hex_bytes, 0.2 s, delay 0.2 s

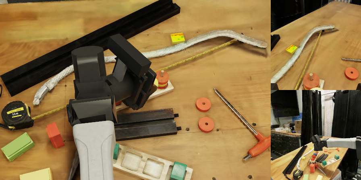R 27 697 446, 70 36 62, 66 1 -75, 32. Camera 777, 0 85 53, 100 0 0

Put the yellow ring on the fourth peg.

79880481F7F87D87C8B40
